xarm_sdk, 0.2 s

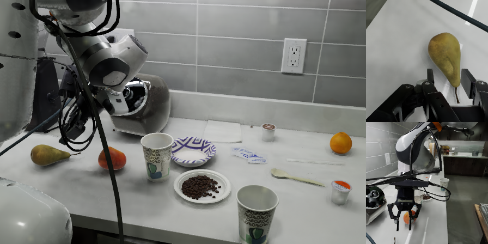R 513 278 103, -20 61 -77, 87 47 14, 41. Camera -232 -351 596, 84 31 -44, 35 -94 0
arm.set_servo_cartesian([513.3, 277.6, 103.3, 169.3, -38.8, 125.2])
arm.set_gripper_position(400)

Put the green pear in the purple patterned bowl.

arm.set_servo_cartesian([517.7, 308.5, 78.7, 177.5, -46.2, 120.1])
arm.set_gripper_position(784)
